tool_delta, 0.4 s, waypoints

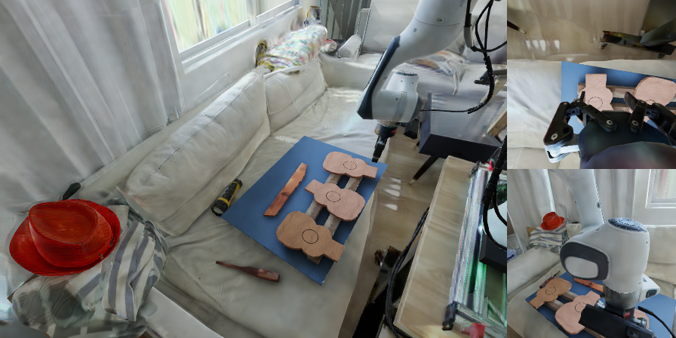R 475 665 755, 1 100 -2, -51 -2 -86, 89. Camera 856, -5 68 73, 100 7 0

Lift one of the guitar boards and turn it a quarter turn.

R490488604501498500500
